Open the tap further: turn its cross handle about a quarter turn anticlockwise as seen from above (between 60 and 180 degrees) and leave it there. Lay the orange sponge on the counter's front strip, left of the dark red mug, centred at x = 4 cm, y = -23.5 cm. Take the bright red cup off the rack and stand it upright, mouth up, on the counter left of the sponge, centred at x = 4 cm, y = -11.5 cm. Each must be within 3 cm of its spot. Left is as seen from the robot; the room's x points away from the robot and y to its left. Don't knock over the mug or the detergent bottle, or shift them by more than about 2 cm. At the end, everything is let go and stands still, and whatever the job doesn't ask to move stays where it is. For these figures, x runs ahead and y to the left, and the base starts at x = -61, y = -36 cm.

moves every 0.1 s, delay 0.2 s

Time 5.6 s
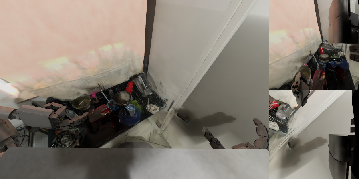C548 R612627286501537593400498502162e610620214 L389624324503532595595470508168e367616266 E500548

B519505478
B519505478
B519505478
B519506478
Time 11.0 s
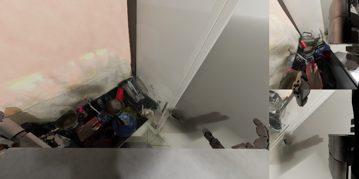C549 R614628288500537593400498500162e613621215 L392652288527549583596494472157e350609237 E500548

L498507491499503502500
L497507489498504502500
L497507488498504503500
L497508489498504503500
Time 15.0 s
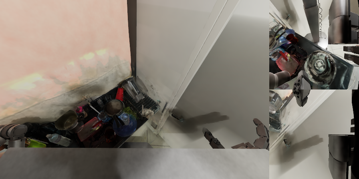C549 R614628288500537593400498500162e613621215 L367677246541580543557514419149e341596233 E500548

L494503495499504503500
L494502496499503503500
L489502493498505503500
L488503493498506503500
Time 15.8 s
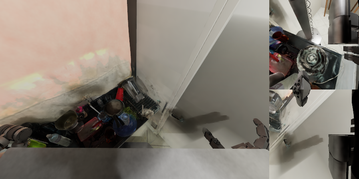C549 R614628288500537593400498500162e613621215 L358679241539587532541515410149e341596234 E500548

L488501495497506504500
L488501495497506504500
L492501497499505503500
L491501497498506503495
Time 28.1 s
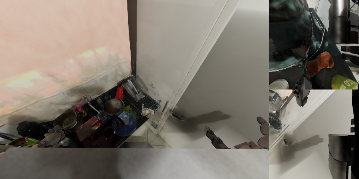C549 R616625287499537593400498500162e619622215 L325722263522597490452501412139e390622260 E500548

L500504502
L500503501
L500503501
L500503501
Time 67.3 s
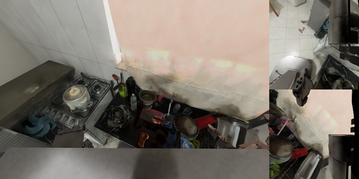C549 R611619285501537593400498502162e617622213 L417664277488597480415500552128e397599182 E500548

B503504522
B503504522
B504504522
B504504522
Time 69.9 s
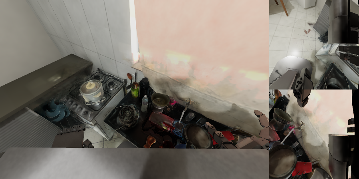C549 R612618292501544590400501500155e621621216 L421662276488597479414500551128e402597180 E500548

R498501507
R498501508497501500490
R497502512495501499490
R496501513495500499500
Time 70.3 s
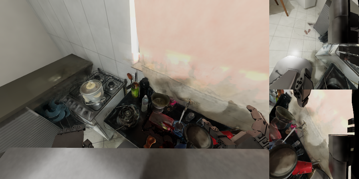C549 R611619296503551586400502502148e620621216 L421662276488597479414500551128e401597180 E500548

R496501513494501499500
R496501513494501499500
R496501510496500499500
R497502510495500499490
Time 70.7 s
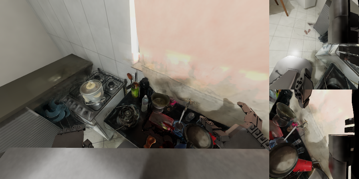C549 R610619302505559581400505503145e619622219 L421662276488597479414500551128e402597180 E500548

R496503513494501498490
R496502513494501498500
R496501513494501499500
R496502513494501499500
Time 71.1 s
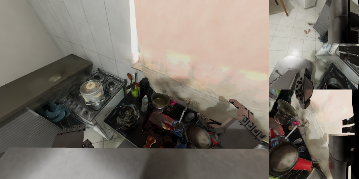C549 R608620307507565575400508503135e617623221 L421662276488597479414500551128e402597180 E500548

R497501508496500500500
R497501508496500499490
R497503512493501498490
R496503513493501499500
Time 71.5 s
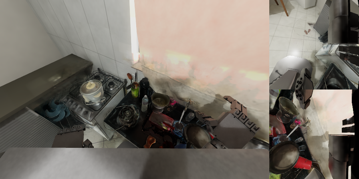C549 R607621311509571570401510503129e616624224 L421662276488597479414500551128e401597180 E500548

R496502512493501499500
R496502511494501499500
R496502511494501499490
R496503512493501498490
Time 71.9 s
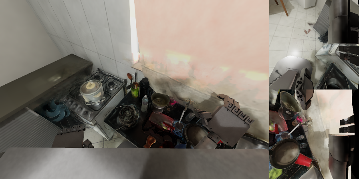C549 R605622317512578561401512504126e613624227 L421662276488597479414500551128e402597180 E500548

R496503513492501498500
R496503513492501499500
R497501507496500500500
R497501507495500499490
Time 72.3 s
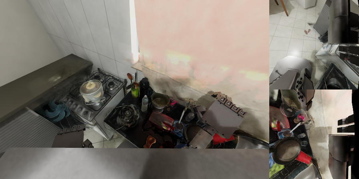C549 R603624322516585551401516504116e610625231 L421662276488597479414500551128e402597180 E500548

R496503511491501498490
R495503513491501498500
R496502510493501499500
R496502510492501499491
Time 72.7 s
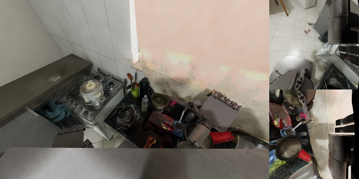C549 R602625326518589541402519503107e607625235 L421662276488597479414500551128e402597180 E500548

R495503512489501498491
R495502512490502498500
R495502512488502497490
R494502512486501497490
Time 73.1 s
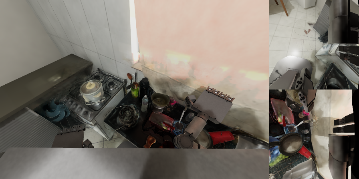C549 R601626331522594527403522502098e602625240 L421662276488597479414500551128e402597180 E500548

R495501509491501499500
R496502509490501498490
R496503512486502497490
R497501508492501499500e496495520
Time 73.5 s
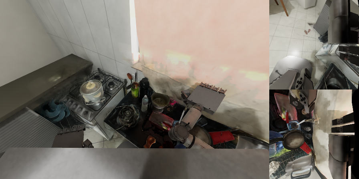C549 R599627335527596507404527500082e596623248 L421662276488597479414500551128e402597180 E500548

R500502508496500500492e504496517
R502504511495500498492
R502505510494501498500
R503504508495501499500
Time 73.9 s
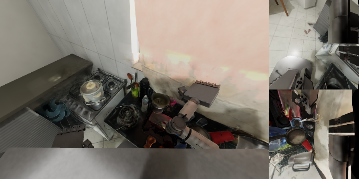C549 R599629339529596496404529498072e594621254 L421662276488597479414500551128e402597180 E500548

R503504507
R503504506e508498509
R503504505e508498510
R504504506
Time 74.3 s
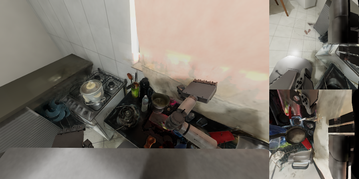C549 R599631342528595492404528497072e594620258 L421662276488597479414500551128e402597180 E500548

R503504505499500499500
R503503504
R502503503
R502503503
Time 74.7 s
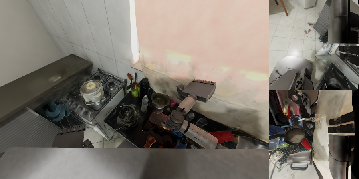C549 R601632344530595491405530497072e596619260 L421662276488597479414500551128e402597180 E500548

R502502503e506498507
R502502503e506498508
R502502503
R501502502
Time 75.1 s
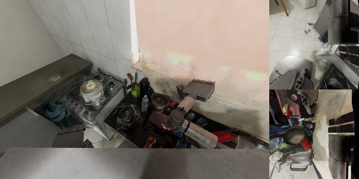C549 R601633346530595491404529497072e597619262 L421662276488597479414500551128e402597180 E500548

R501502502
R501502502
R501502502
R501501502
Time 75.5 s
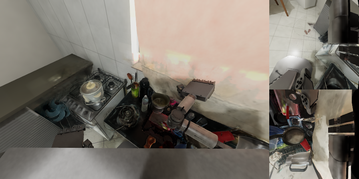C549 R602634346530595491405530497072e598618263 L421662276488597479414500551128e402597180 E500548

R501501501
R501502501e504498506
R501502502e504497507
R502501502499500500500
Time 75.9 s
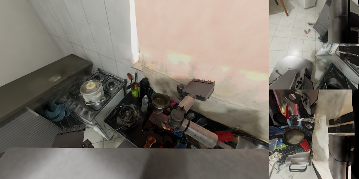C549 R602635347529595490404529497072e598618263 L421662276488597479414500551128e402597180 E500548

R501501502
R501501502
R501501502
hold
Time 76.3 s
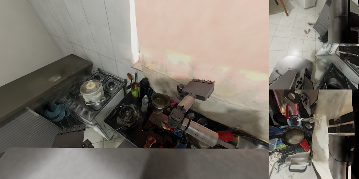C549 R603635348530595490404529497072e599618264 L421662276488597479414500551128e402597180 E500548

hold
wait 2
R501505500
R501509499
R501509499
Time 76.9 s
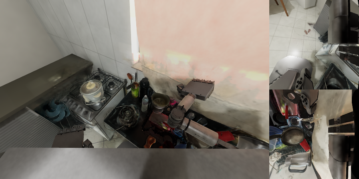C549 R603635349529595491404529497072e599618264 L421662276488597479414500551128e402597180 E500548

R501508500
R501507500499500499500
R501507499
R501506499
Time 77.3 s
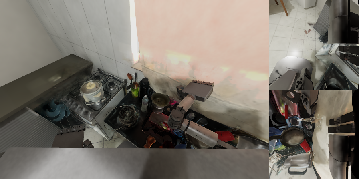C549 R604639348530595490405530497072e600618264 L421662276488597479414500551128e402597180 E500548

R501504500
R501504500
R500505500
R500505500
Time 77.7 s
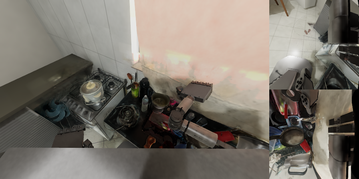C549 R604641348530595490405530497072e600618263 L421662276488597479414500551128e402597180 E500548

R500504500
R500503500
R500503500
R500503500
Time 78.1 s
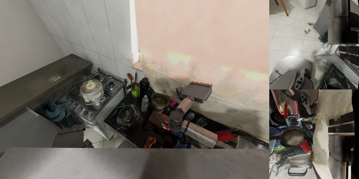C549 R604642348530595490405530497072e600618263 L421662276488597479414500551128e402597180 E500548

R500503500e503499504
R500503500e503498504
R501502500
R501502500500501500488
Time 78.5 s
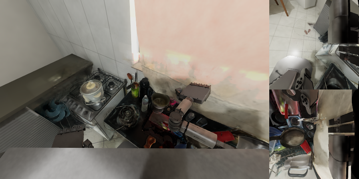C549 R604644348530595489405530496072e600618263 L421662276488597479414500551128e402597180 E500548

R500503500500500500488
R499503500
R500503500
R500503500
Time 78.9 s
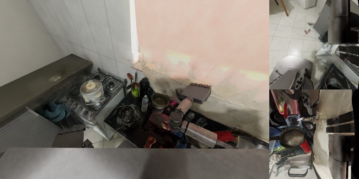C549 R604645348530595490405530497060e601618264 L421662276488597479414500551128e402597180 E500548

R500503499
R500502499
R500501500500500500471
R500501501500500500471
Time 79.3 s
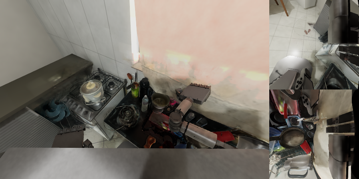C549 R604645348530595490405530497060e600618263 L421662276488597479414500551128e402597180 E500548

R501500500500501499491
hold
hold
hold
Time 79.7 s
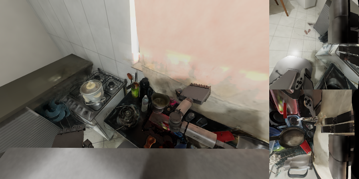C549 R605646348531594489405531497032e600618263 L421662276488597479414500551128e402597180 E500548

hold
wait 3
R499501500500492501500
R500501500500484501500
R504501498500482500500
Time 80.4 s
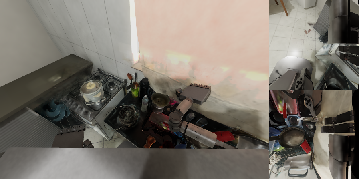C549 R604645348531595491405530492032e604619261 L421662276488597479414500551128e402597180 E500548

R504501498500483500500
R505501498500483500500
R504501498500483499500
R505501498500483499500
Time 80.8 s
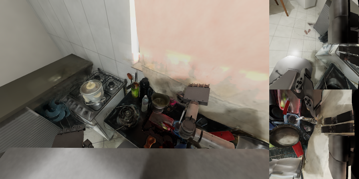C549 R604645348531595500411529466032e620620253 L421662276488597479414500551128e401597180 E500548

R505501499500482499500
R506501499500483499500
R506501498500483499500
R506501499500483498500
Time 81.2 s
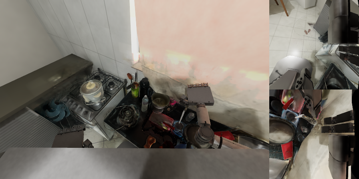C549 R604645348530595509423529443032e638615247 L421662276488597479414500551128e401597180 E500548

R507501499500483498500
R506500500500483499500
R507500500500483498500
R507499500501483498500
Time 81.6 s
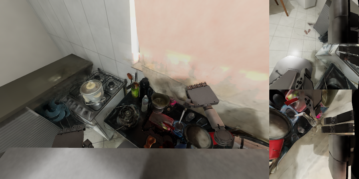C549 R604646347525595516442529424032e653604243 L421662276488597479414500551128e401597180 E500548

R505499501501483499500
R505499502501483498500
R506499503501483498500
R504498503501489498530
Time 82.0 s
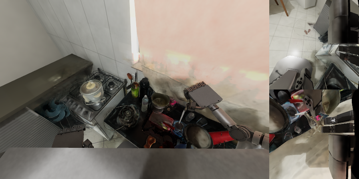C549 R604646347520595523465528411032e662592244 L421662276488597479414500551128e402597180 E500548

R505497504501498498530
R501498500500500500520
R500497500500500500511
R500487499
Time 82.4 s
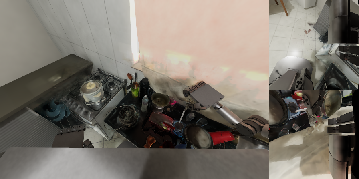C549 R605646347520595525474530408070e665585246 L421662276488597479414500551128e401597180 E500548

R498479497
R497472496
R497466495
R499481497
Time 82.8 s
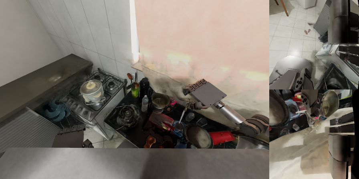C549 R604638345520595524474529408074e667583244 L421662276488597479414500551128e401597180 E500548

R500496499
hold
hold
hold
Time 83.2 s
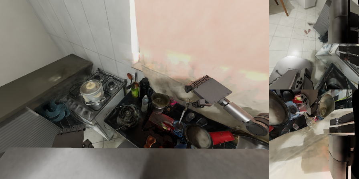C549 R604632345520595525474530408074e667582242 L421662276488597479414500551128e401597180 E500548

hold
R500502506500507500500
R500505512500513500500
R498505507500510501500
R497505506499511501500
R498506509499516501500
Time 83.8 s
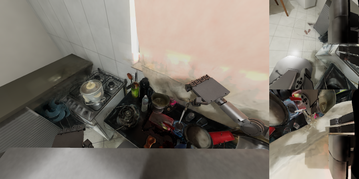C549 R604634348524595523462530412074e663590243 L421662276488597479414500551128e401597180 E500548

R495507507500517502500
R495508505500517501500
R497507501500517501500
R496506497500517502500
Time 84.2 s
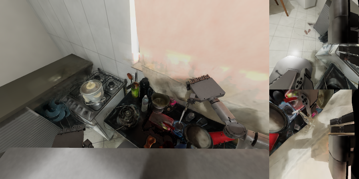C549 R604635352528594517441531426073e653602247 L421662276488597479414500551128e402597180 E500548

R498507495500517501500
R497508493499517501500
R498507492499515500500
R500500500500500500500 B500500500
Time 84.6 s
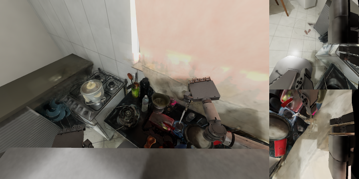C549 R603635352530595511427530439074e641611251 L419661279488597480414500552128e399597184 E500548

R500500500500500500500 B500500500
R499496500
hold
hold
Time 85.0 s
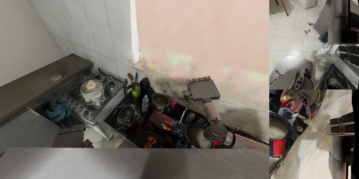C549 R603633353530594513427532439074e641611251 L419661279488597480414500552128e399597184 E500548

hold
R502502494499505500494
R503503488499509500494
R502503487499509501500
R501504490498507500500
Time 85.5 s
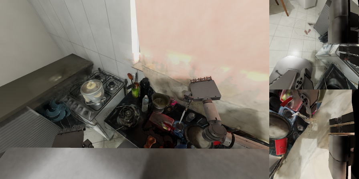C549 R604634351531594510423531444069e639612251 L419661279488597480414500552128e399597184 E500548

R499505495499511500500
R499507497500516501500
R498509499500517501500
R497509501500516500500
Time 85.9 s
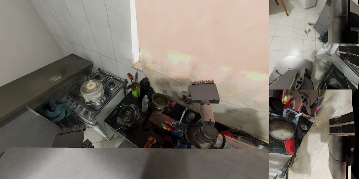C549 R605637347532595503414530459069e629617253 L419661279488597480414500552128e399597184 E500548

R496505501500509501500
R496504502500506501500
R500506501500509500500
R499507501500509500500
